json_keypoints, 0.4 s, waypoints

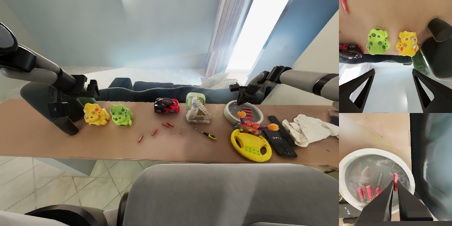R 558 -370 54, 2 17 -99, 98 -17 -1, 9. L 408 387 228, 46 2 -89, -3 100 1, 90. Base. Camera 64 61 491, 69 -1 -73, 0 -100 0
{"right": {"points": [555.7, -389.5, 172.8, 543.6, -367.0, 54.6, 572.5, -372.1, 54.3]}, "left": {"points": [353.0, 384.7, 334.6, 406.1, 441.8, 228.1, 409.2, 331.9, 227.5]}, "base": [0.0, 0.0, 0.000]}

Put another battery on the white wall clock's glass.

{"right": {"points": [556.2, -390.0, 165.7, 538.7, -366.0, 47.7, 578.8, -373.1, 47.3]}, "left": {"points": [352.9, 384.6, 334.3, 406.1, 441.7, 227.8, 409.2, 331.7, 227.2]}}
